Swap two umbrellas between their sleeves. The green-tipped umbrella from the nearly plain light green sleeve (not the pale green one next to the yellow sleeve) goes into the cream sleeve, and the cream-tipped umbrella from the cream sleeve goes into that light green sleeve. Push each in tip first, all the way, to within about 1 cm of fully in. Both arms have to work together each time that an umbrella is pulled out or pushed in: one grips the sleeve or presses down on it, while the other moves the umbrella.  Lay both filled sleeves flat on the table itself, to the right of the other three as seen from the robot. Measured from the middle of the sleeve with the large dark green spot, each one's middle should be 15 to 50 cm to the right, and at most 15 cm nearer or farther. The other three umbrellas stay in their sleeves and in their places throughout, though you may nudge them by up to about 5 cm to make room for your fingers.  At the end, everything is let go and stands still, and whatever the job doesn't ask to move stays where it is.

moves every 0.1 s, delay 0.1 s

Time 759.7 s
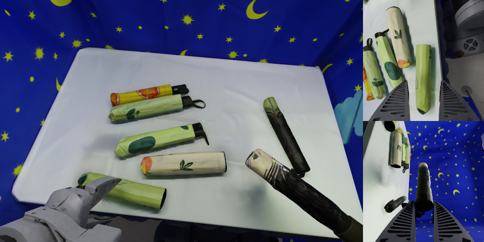C563 R580596240468502595503400503043e622523113 L459620259513593534481536409079e415526153

L501499502
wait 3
L501506503
L502512505
L503524508e493492524
L504534512e491492533
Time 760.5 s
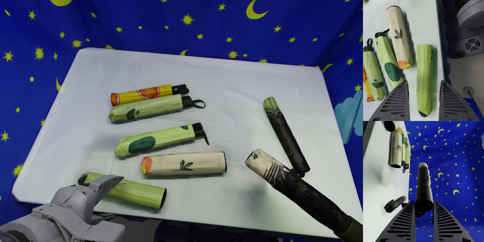C563 R580596240468502595503400503043e622523113 L460623262514593535481537409079e414526156

L504536508
L503530509
L501519506
L500510505
L499505502
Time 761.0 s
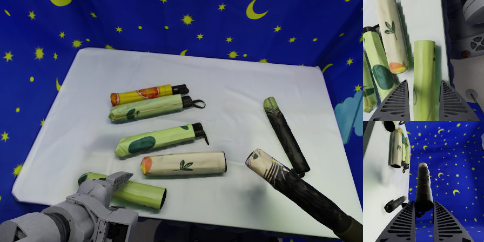C563 R580596240468502595503400503043e622523113 L461636266514593534481537409079e411524168

L499502501
hold
hold
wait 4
L499501500499500500460
L500501500499500500460
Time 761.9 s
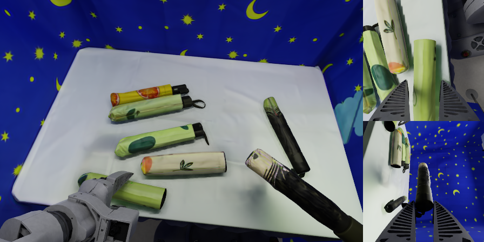C563 R580596240468502595503400503043e622523113 L461637267514593534481536409070e411524169

L501501499499500500473
L500501498499500500479
L501496498500500499479
L501491499500500499479
L501480500
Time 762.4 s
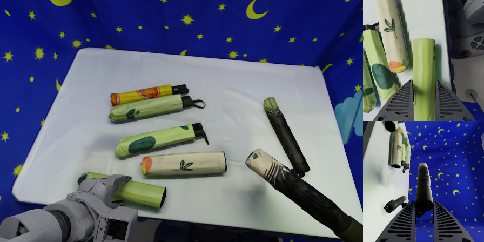C563 R580596240468502595503400503043e622523113 L461637267514593534481536409055e411524168

L501472500
L506465504502502499490
L511461507503504498490
Re494502498 L522463515507507497490
Re493503498 L531467521510509495490
